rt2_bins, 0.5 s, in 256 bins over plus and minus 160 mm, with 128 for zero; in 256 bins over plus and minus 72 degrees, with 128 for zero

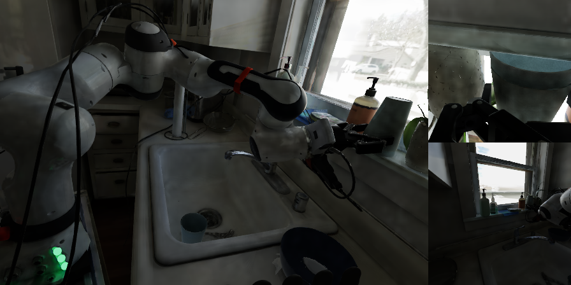R 750 -314 312, 84 -50 22, 51 86 0, 87. Camera 58 -489 483, 56 72 -42, 82 -57 11

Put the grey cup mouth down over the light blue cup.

0 108 141 138 128 128 128 0
